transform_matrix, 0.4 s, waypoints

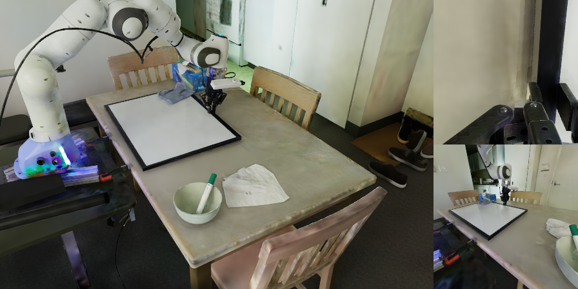R 683 63 34, -13 -1 -99, -99 3 13, 20. Camera -48 -1231 822, 42 72 -55, 86 -51 0
matrix: -0.032 -0.991 -0.130 0.683 -0.999 0.033 -0.008 0.063 0.012 0.130 -0.991 0.034; gripper: 0.020

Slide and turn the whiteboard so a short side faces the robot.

matrix: -0.460 -0.886 -0.062 0.722 -0.888 0.458 0.033 -0.098 -0.001 0.071 -0.998 0.054; gripper: 0.000
